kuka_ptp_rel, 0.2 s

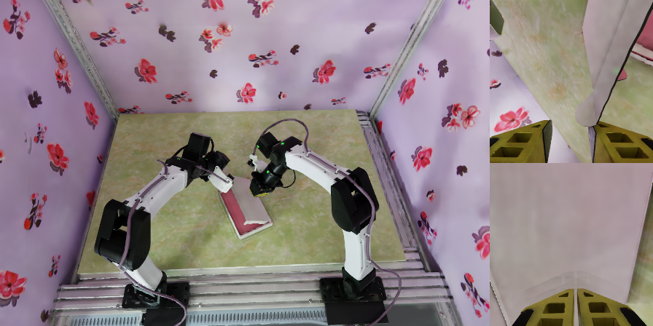R joints 33 116 94 -62 -29 13, 299 -11 106, -20 47 -86, 33 -80 -51, 0. L joints -22 94 68 -24 15 115, 389 98 152, 48 -47 -74, -42 62 -66, 29. Camera -150 43 986, 55 -2 -84, -3 -100 1

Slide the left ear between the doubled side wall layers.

L: PTP_REL {A1 -0.06, A2 -0.09, A3 -0.22, A4 0.40, A5 -0.03, A6 -0.20}
L: GRIP(29.6)
